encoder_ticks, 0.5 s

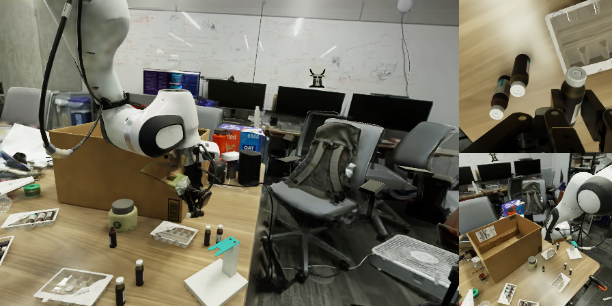R joints 16 34 -23 -125 22 167 1, 592 -112 100, 18 -13 -98, 43 90 -4, 17. Camera 27 -302 449, 95 17 -27, 20 -97 9
2228,2431,1792,627,2303,3951,2060,17

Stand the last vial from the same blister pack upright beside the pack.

2070,2445,1852,798,2423,3658,2107,0
